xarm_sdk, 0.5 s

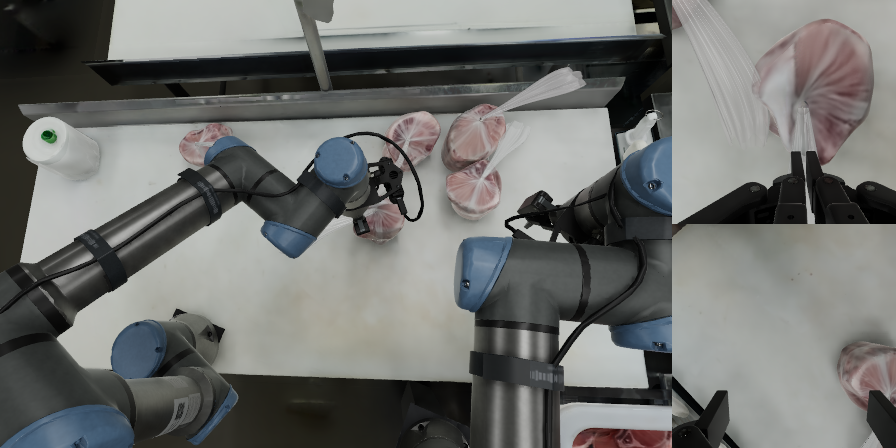R 443 -328 300, -1 0 -100, 28 96 -1, 87. L 416 16 122, 0 0 -100, -78 -63 0, 5. Camera 230 -133 1004, 16 20 -97, 36 -92 -13
right.set_servo_cartesian([442.7, -328.4, 299.7, -179.6, -0.3, 163.5])
right.set_gripper_position(845)
left.set_servo_cartesian([416.3, 16.5, 122.2, 180.0, -0.1, -51.2])
left.set_gripper_position(45)

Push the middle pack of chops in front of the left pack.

right.set_servo_cartesian([442.7, -328.3, 299.8, -179.6, -0.4, 163.5])
right.set_gripper_position(850)
left.set_servo_cartesian([492.2, -40.5, 121.5, 179.9, 0.0, -37.1])
left.set_gripper_position(2)
